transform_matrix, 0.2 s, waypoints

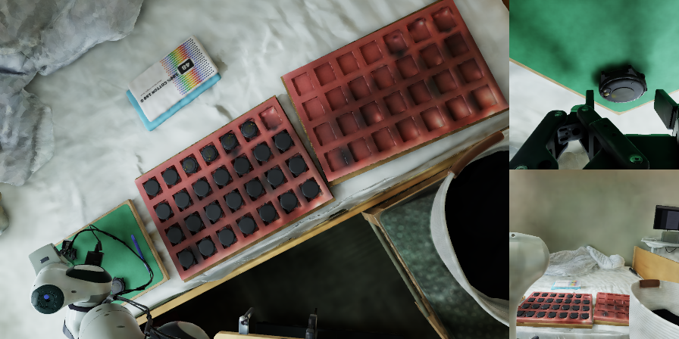R 811 -285 44, 51 -15 -85, 27 96 -1, 62. Camera -6 -457 1137, 20 -8 -98, -98 -2 -20
matrix: -0.817 0.266 0.511 0.811 0.221 0.964 -0.147 -0.285 -0.532 -0.007 -0.847 0.044; gripper: 0.062

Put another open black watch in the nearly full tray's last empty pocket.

matrix: -0.811 0.267 0.521 0.814 0.219 0.964 -0.152 -0.287 -0.542 -0.009 -0.840 0.038
